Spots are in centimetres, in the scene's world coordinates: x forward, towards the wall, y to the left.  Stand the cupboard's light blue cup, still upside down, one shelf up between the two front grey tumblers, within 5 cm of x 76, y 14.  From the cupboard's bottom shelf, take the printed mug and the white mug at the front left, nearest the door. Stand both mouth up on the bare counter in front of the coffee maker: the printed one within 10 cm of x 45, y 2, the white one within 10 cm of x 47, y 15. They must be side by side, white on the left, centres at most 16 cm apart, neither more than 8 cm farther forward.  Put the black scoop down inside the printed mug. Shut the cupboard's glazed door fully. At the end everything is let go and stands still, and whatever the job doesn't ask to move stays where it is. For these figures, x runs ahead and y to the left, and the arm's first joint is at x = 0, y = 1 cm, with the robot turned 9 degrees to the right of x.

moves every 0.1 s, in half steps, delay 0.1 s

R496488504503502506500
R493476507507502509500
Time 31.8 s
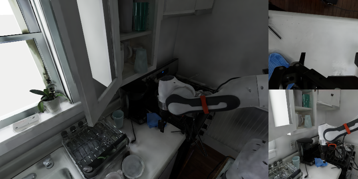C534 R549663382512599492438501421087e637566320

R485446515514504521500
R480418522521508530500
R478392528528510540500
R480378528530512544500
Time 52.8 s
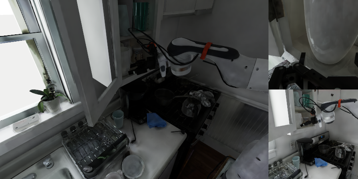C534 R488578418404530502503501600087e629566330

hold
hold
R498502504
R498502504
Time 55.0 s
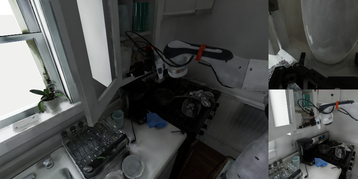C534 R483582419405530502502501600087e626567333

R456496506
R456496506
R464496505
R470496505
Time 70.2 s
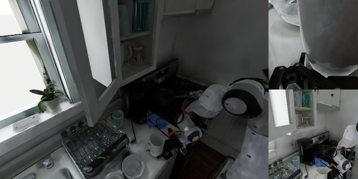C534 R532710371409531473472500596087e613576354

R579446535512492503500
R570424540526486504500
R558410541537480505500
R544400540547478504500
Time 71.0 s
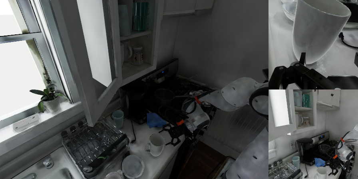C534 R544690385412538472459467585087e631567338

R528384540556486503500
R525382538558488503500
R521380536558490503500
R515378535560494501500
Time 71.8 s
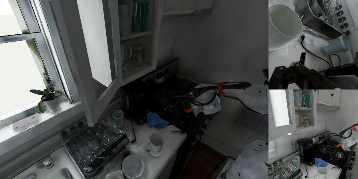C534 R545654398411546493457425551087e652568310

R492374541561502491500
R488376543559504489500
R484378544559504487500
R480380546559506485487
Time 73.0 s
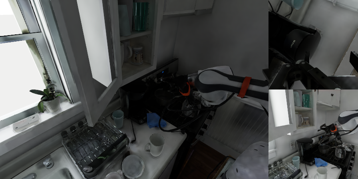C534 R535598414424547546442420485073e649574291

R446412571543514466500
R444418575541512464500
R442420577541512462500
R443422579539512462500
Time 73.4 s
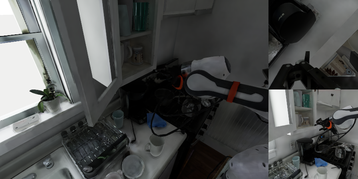C534 R528584420435545561428436471073e637573290

R443424581539510460500
R443428583537510459500
R445432585535508459500
R447438587532508457500
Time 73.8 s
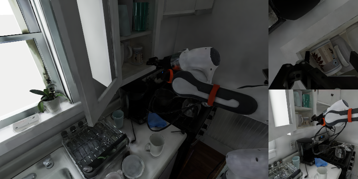C534 R521573428447542574417459463073e624574292

R450442589530506455500
R453446588528506455500
R457448588526504456500
R470460575519504466500
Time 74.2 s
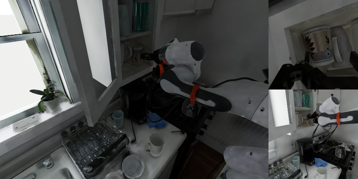C534 R513565436457538582410486460073e613574298

R481468562512504475500
R490474551506504481500
R495480541503502486500
R501484534501502490500
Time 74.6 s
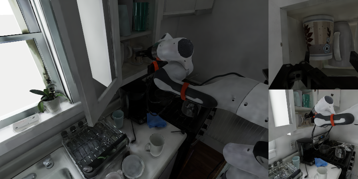C534 R509562441462536585408497460073e607575302

R505488530499502492500
R509492529497502494500
R508494527497502494500
R510494527497502494500
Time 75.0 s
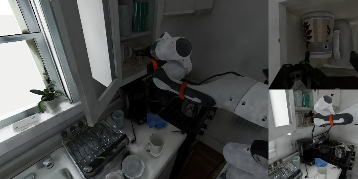C534 R509561442462536585408499460073e606575304

R508494525
R504494518
R501498508
hold
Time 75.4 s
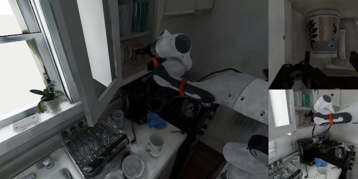C534 R510560446464537585408500461073e606574306

R498502496
R497502494
R500502496
hold
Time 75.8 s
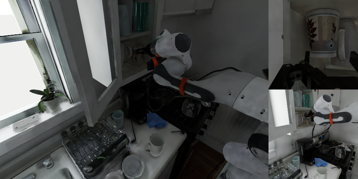C534 R510560445463538585408500460073e607574307

R504502498
R504502500
R504502500
R504502498
R504502500
R501500506
R499500512
R492500529
R486498543
R480494552
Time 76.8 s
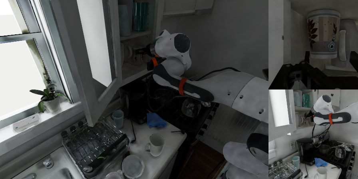C534 R510561447464538586408502461073e605574309

R476490552
R476486546499496506500
R475482540499496508500
R477480534499496508500
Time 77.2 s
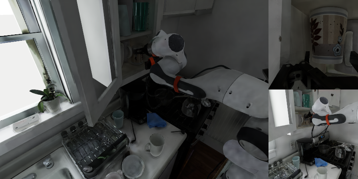C534 R508563454466538586408504461073e603574314

R477480530499496508500
R478480528499496508500
R480482526499498508500
R482480526499498508500
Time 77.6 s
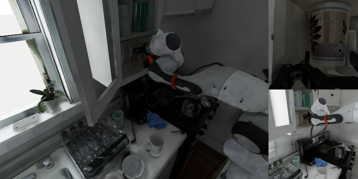C534 R505563458465538585408504460073e601574319

R484480525499498508500
R486480521499498508500
R489480515499498508500
R493478509499498506500
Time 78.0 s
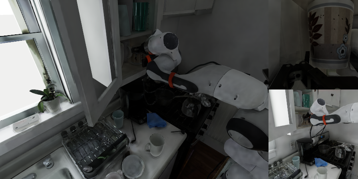C534 R504563462464538585408503460073e600575323

R494478505499498506500
R494480501499498506500
R496480500499498506500
R496482500499498506500
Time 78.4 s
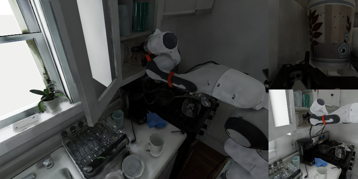C534 R503562462464538585408503460073e600575324

R498484500499498506500
R498490500
R498496500
R500500500498502502460
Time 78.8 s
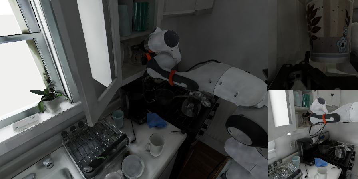C534 R503560462462537585409501459073e601574325

R500502500500502500460
R500502500500502500460
R500502500500502500460
R500502500500502500460
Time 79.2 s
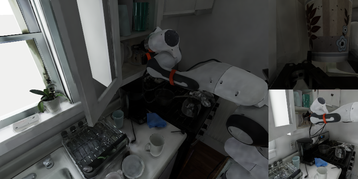C534 R503560462462537585409500459067e601574325

R500502500500502500460
hold
hold
hold
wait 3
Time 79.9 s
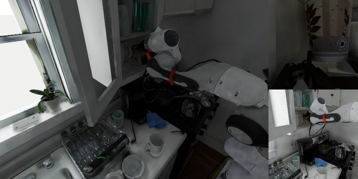C534 R503560462463537585408500460067e601574325

R502500498
hold
R507498489
R511496483
R517496468
R522496458
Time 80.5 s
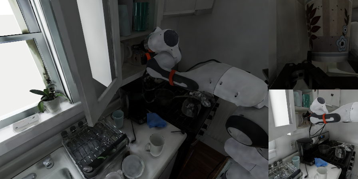C534 R503560461464538585408500461067e601574323

R527496443
R530496435
R530498431
R530498429
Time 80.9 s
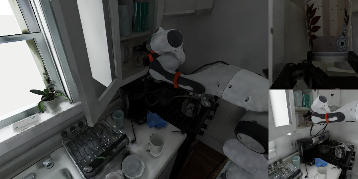C534 R506560453464539585408500461067e604573316

R529500439
R528502449
R525502466
R520504478
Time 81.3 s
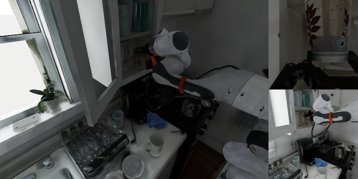C534 R509560444464539585408500461067e607573308

R517504490
R512504495
R510504497
R508504499
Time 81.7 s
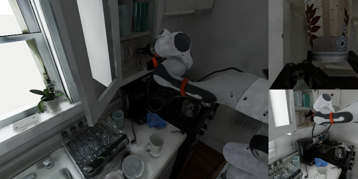C534 R510560443465538585408500462067e607574306

R508504499
R508504497
R506504497502494500520
R502504498502496498520
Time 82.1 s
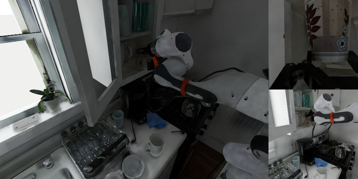C534 R511560443464538585408499461067e608574305

R500504500502496498520
R498506500500498498513
R498508500
R498506500
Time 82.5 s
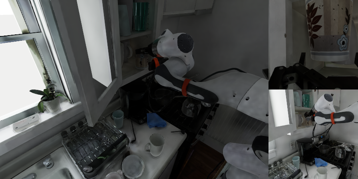C534 R511560443463537585408500460087e608574305

R498504500
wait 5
R498504500504500502500
R498506500508500503500
R498514498521500508500
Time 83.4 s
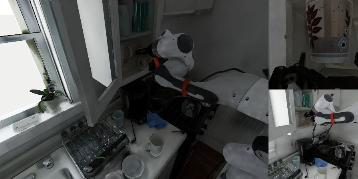C534 R511560443462536585409500460087e608574304

R500520498529500514500
R504528496538502517500
R506534495540506521500
R510534499542508520500
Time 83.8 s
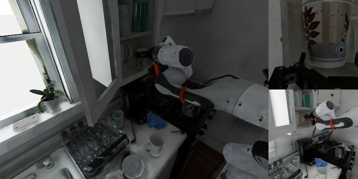C534 R510562442457520588410500456087e604577301

R512532501540510519500
R512528503533510515500
R508524501531508513500
R504520500529506516500
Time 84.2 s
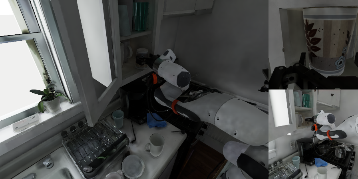C534 R511566442458501591409501458087e595584296

R500518500527506514500
R498518502523504512500
R496516502521504512500
R494512503515502509500
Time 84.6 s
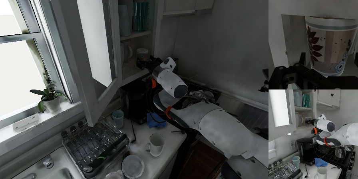C534 R512568442459487590409501459087e586592294

R494510505509502507500
R492506505505502506500
R490504505
R490504505
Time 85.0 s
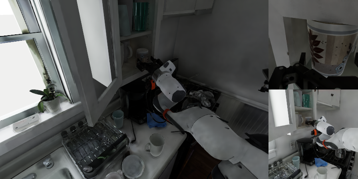C534 R512569441461483590408502460087e582596293

R490506505
R491506507
R490504505
R492500503
